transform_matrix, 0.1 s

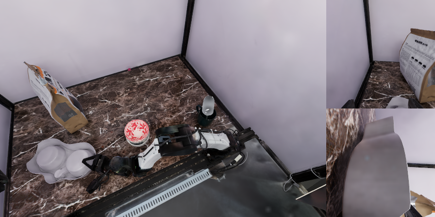R 193 213 53, 56 82 -11, 6 9 99, 64. L 213 441 291, 99 13 -8, 13 -99 0, 66. Camera -107 -3 779, 50 -24 -83, -42 -91 1
right matrix: -0.826 0.058 0.560 0.193 0.563 0.093 0.821 0.213 -0.005 0.994 -0.109 0.053; gripper: 0.064
left matrix: 0.081 0.128 0.988 0.213 0.015 -0.992 0.127 0.441 0.997 0.004 -0.083 0.291; gripper: 0.066

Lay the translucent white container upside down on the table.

right matrix: -0.826 0.148 0.544 0.195 0.563 0.221 0.796 0.214 -0.002 0.964 -0.266 0.054; gripper: 0.080
left matrix: 0.079 0.129 0.989 0.213 0.013 -0.992 0.128 0.441 0.997 0.003 -0.080 0.291
